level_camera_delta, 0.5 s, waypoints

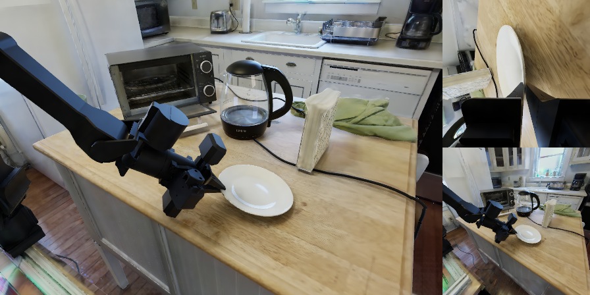R -14 362 397, 76 62 19, -60 78 -15, 1. Camera 408, -2 55 84, 100 3 0

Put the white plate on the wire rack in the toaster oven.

R464463492501499494499
